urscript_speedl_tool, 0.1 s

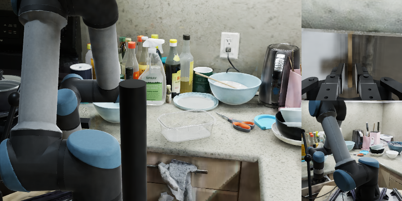R -252 718 1199, 3 97 25, 99 0 -14, 15. Camera 631, 0 37 93, 100 0 0

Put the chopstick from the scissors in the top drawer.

speedl(in_tool([0.005, 0.030, -0.059, -0.02, 0.00, 0.06]), a=5)
rq_move(169)
